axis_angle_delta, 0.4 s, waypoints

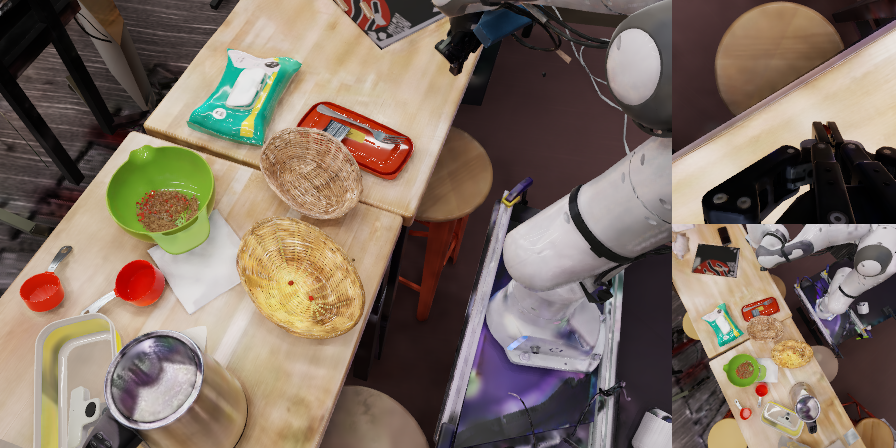R 260 -385 82, 1 0 -100, 59 81 0, 5. Camera 215 482 848, 17 -49 -86, -95 -33 -1

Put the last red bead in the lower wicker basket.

position: 5.8 14.4 1.5; rotation: -0.62 0.73 0.27 0.3; gripper: 0.0
